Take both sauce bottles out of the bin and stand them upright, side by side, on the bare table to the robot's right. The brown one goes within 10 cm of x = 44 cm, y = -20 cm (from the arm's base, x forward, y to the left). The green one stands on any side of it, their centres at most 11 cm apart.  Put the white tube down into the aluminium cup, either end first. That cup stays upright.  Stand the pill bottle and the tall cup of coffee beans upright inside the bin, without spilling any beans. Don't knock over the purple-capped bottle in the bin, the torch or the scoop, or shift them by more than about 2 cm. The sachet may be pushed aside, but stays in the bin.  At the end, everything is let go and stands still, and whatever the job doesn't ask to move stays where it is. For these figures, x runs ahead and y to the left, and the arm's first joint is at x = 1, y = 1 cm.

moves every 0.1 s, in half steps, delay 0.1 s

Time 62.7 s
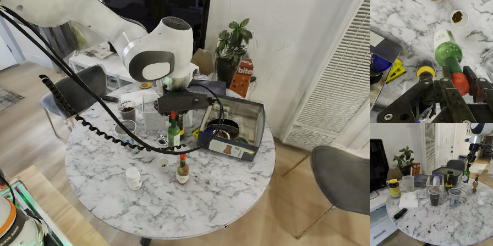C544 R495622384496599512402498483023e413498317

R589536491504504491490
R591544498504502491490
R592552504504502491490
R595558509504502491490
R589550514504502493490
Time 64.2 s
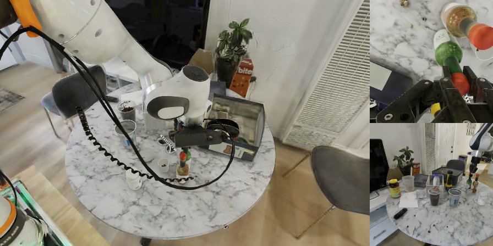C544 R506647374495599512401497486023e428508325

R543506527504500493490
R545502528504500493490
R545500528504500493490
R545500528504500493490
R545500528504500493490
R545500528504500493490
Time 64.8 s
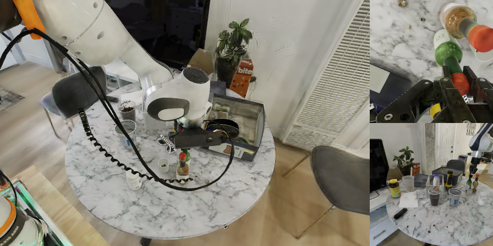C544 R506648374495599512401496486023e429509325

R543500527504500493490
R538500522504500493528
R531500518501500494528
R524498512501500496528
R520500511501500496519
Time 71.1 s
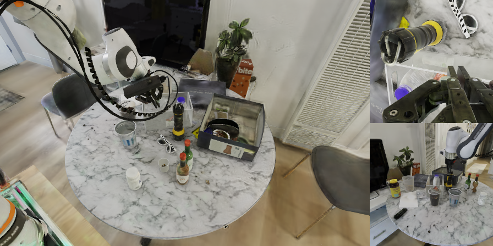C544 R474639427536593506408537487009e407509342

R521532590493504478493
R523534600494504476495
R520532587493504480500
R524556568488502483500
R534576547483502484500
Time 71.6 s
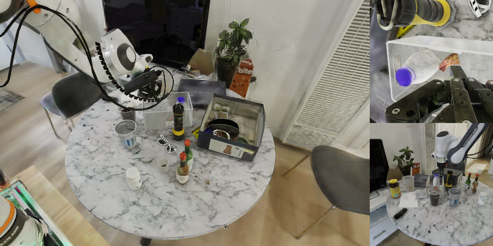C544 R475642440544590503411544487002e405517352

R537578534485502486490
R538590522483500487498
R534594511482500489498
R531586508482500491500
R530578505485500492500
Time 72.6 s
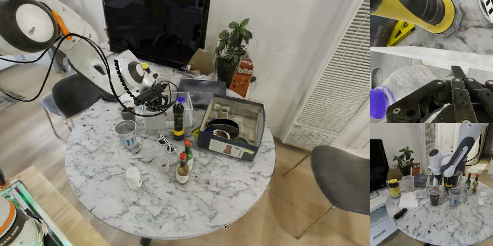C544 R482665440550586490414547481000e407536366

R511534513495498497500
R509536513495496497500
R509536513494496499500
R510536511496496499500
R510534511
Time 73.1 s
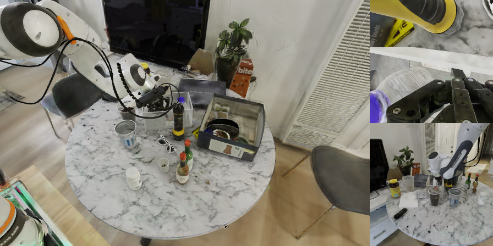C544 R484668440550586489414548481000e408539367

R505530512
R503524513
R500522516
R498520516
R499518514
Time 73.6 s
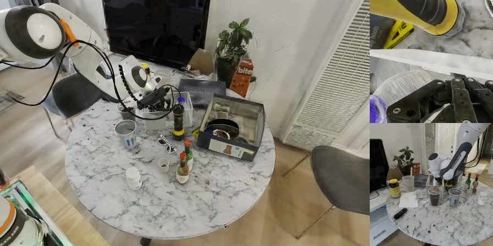C544 R485670440550586488414548481000e408541368

R499520512
R500518510
R500514508
R500508506
R499502504
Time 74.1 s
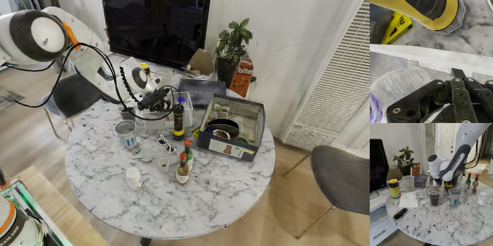C544 R485672441551585488415548479000e408543369

hold
R499496498
R499496498
R499496496
R499496496
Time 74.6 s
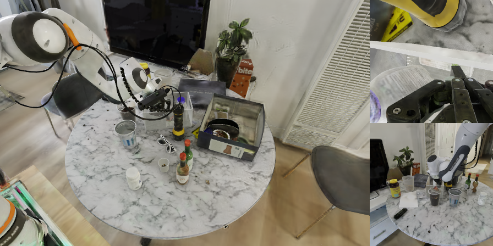C544 R485673442551585489415548479000e408544369

R499496496
R499496496
R499496496
R499496496
R499496496
R499496496
R499496498
R497496497
R497496497
R497498497
R497500495
R497500495
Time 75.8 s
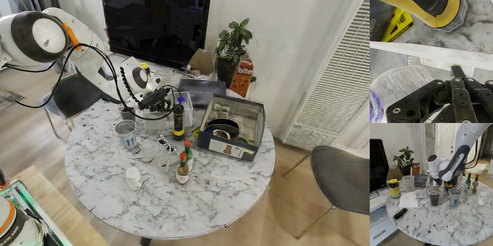C544 R485672442551585489415548479000e408543369

R497500497
hold
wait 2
R500508492
R504514483498496500500
R504522483
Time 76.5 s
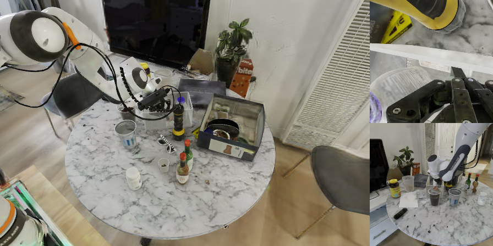C544 R485673441550585488415547479000e408543369

R507526489
R506530500
R509534506505496497500
R511532507505496497500
R511530507505496497500
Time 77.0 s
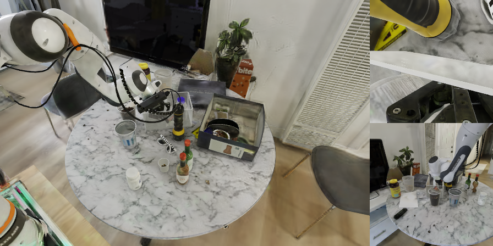C544 R484675438550586487414546478000e408543369

R512524509
R512524509
R507524520501492496500
R502524533497486497500
R497524545494482499500
R492524556492480500500
R490524557490478500500
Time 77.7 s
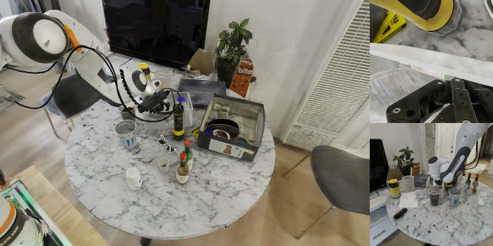C544 R483676441550586488415546473000e408544369

R488524557488480499500
R493508546487474501500
R497490536487470501500
R502472525485462502500
R506454518483458504500
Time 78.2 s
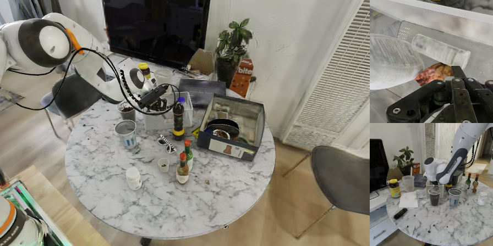C544 R479676448550586491420542457000e408547370

R505452512479456509514
R503454505476456513508
R501464494472456514511
R500472490470458513500
R503480488468458513511
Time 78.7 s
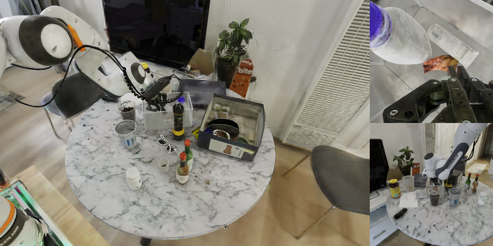C544 R480670450547588492433530432010e411544368

R504484491468458513506
R508488494470458511509
R513488499470458511500
R516490500470458511508
R518492500470458511505
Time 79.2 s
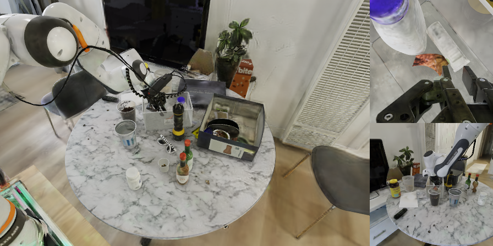C544 R478669448542590487453510412024e415542366

R520496501470458511508
R522500501470458511500
R524506504470458511507
R525512506471458509500
R527514507473460510507
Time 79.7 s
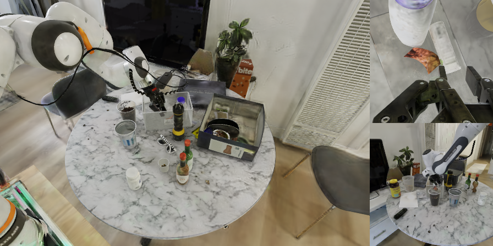C544 R479668446538590481479489403034e418543365

R527516509475464508500
R524514510484476504500
R524510512491488502500
R522508512496496499500
R520504509
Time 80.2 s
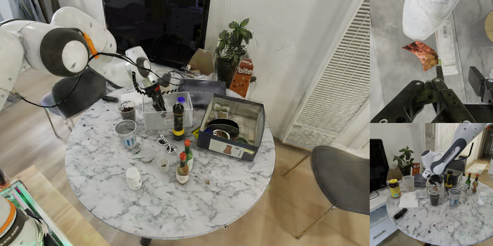C544 R480669446537590478497477403039e420546366

R518504509
R518504509
R517504508
R513504505
R507504504
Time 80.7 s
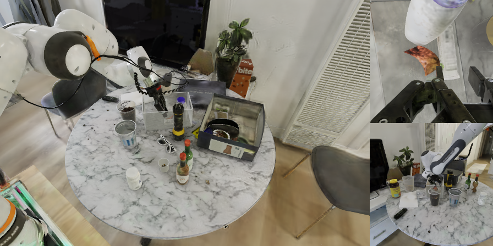C544 R482669446538590477497476403039e421548366

hold
hold
R496498499
R496496499
R499496498
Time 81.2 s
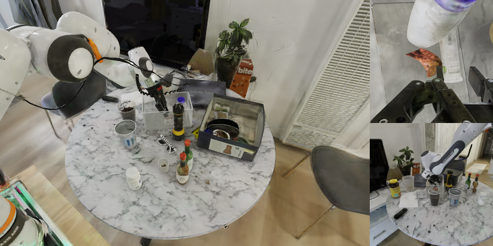C544 R483670447538590477497476403039e422550366

R499496498
R499496498
R499498498
R499498498
R499498498
R499496498
R499498498
R499498498
R499498498
R499498498
R499498498
R499498496
R501498496
R501498496
R499506487490494500500
R498516477482490500500
R495526478478486499500
R498536485478484499500
R499542496484488498500
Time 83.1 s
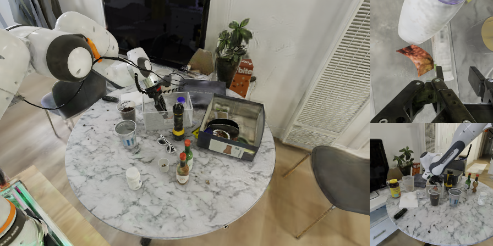C544 R482670443539587471501469405039e421550367

R504546501488492499500
R508544508494494499500
R513542514
R513538515
R512536517502498500500
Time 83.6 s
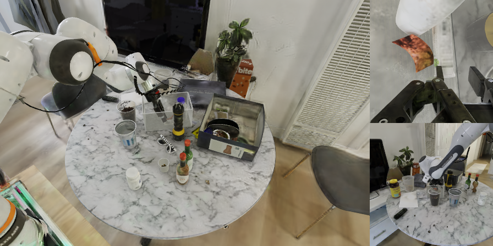C544 R480675442541585468504463407039e420554368

R512536519
R511536521
R509532521
R509528521
R508522518
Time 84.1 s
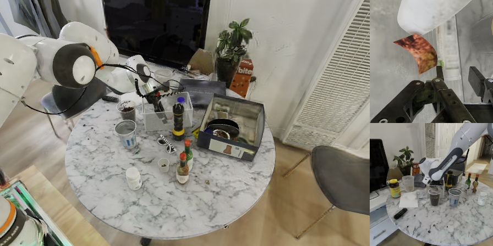C544 R481678442541585467504462407039e420556369

R508520518
R508518518
R508518518
R506518516
R505514514
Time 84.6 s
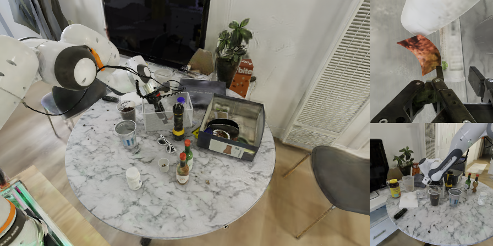C544 R481679443541585468505463407039e420558369

R504508509
R502502507
hold
hold
R499498498
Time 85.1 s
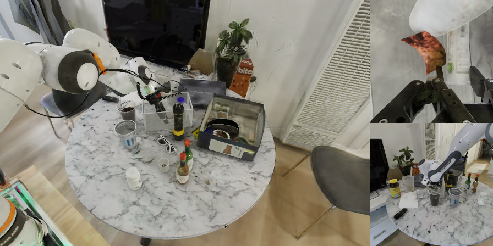C544 R482681445542585469505463407039e420561370

R497498495
R497500495
R497500495
R497500495
R497500495
R497500495
R495500495
R495500497
R495498497
R496498499
R496496499
R496496499
R496496499502500500460
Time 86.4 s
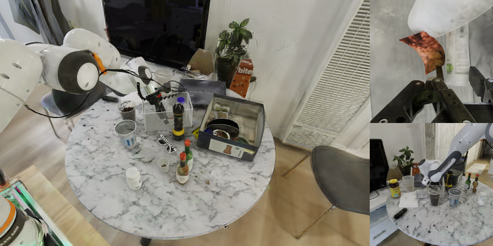C544 R482681444542585469505463407039e420561370

R498496500502500500460
R498496500502500500464
R500498502502500500471
R501498502502500500471
R501500502502500499471
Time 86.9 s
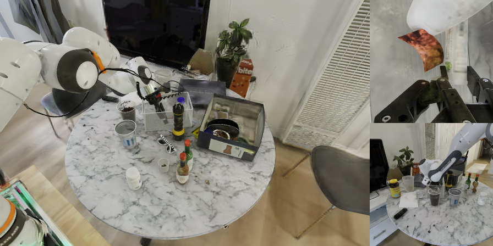C544 R482681444541586469505463407029e420560370

hold
hold
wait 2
R492486492496502499490
R482474483494502499490
R471460483494502500490
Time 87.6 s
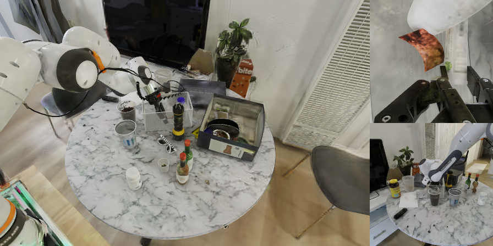C544 R481680444541586469506464407029e420559369

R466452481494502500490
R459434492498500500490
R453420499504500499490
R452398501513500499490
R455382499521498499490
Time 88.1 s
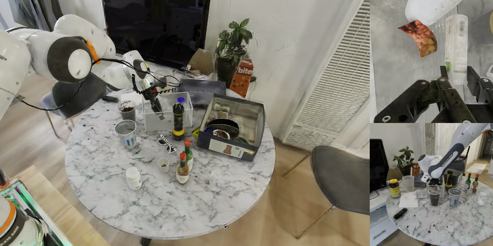C544 R476672445540587471506466406029e419549367

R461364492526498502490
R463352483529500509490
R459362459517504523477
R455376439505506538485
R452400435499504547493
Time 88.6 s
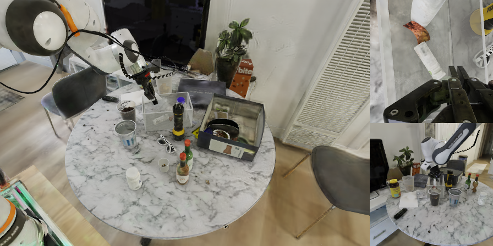C544 R469648445535592484506481402003e416528358

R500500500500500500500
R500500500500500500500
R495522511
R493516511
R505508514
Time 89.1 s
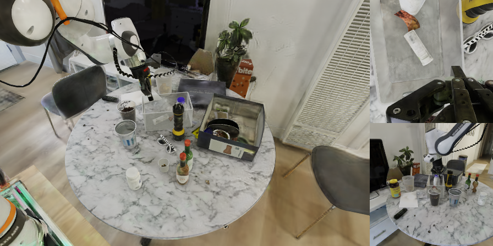C544 R466641440526595484506482402000e417521351

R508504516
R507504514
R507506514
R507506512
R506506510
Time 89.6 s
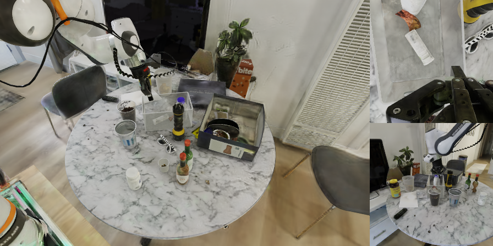C544 R466641441526595485506483402000e417521351

R504504507
R503502503
hold
hold
R499496496
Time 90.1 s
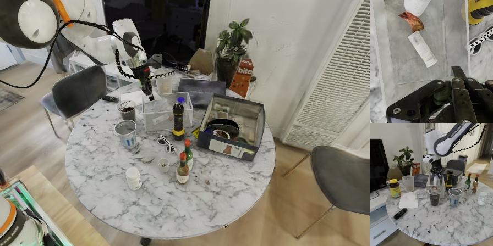C544 R466642443526595485506483402000e417522352

R499496496
R504510501498488501514
R508524508497476503507
R515540516497462505514
R521552524497454505505
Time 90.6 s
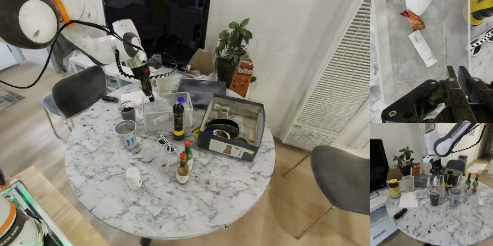C544 R466643443526595486512482402010e418523353

R526560527497450505517
R528560528497450505509
R521544524499462506507
R517538525500464506509
R515530524500466506509
